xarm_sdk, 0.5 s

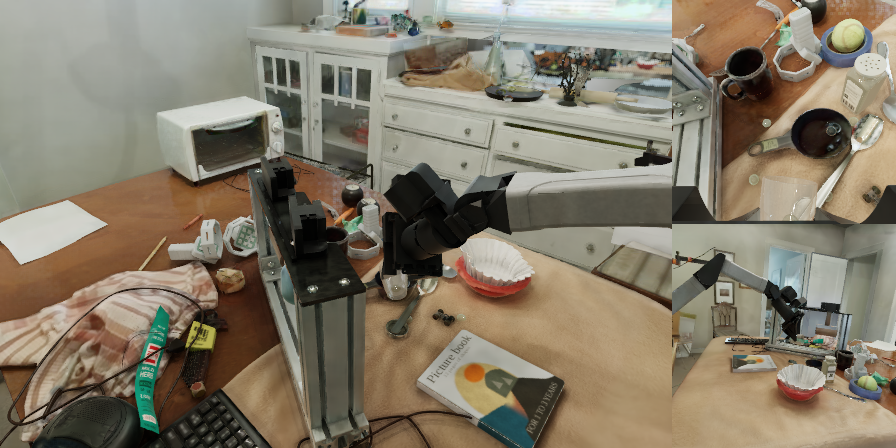R 582 114 131, 68 -29 -68, -54 -82 -18, 44. Camera 229 575 576, 64 -58 -51, -67 -74 -1
arm.set_servo_cartesian([582.2, 113.8, 131.2, -165.0, -45.5, -43.8])
arm.set_gripper_position(505)

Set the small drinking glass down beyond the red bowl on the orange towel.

arm.set_servo_cartesian([579.9, 109.7, 150.9, -162.5, -46.2, -46.2])
arm.set_gripper_position(388)
